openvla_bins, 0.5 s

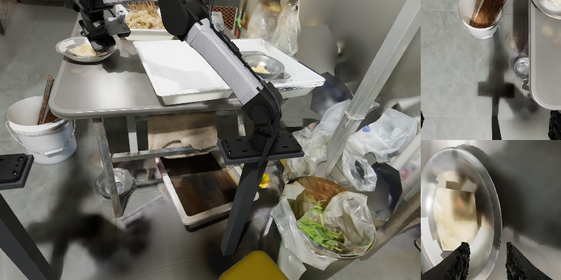R -365 -315 841, -29 12 95, 52 85 4, 31. L -546 -336 470, -22 37 90, 96 -8 27, 94. Camera 427, 12 -76 -64

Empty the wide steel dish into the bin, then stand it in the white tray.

120 136 148 128 128 128 87 128 128 128 128 128 128 255
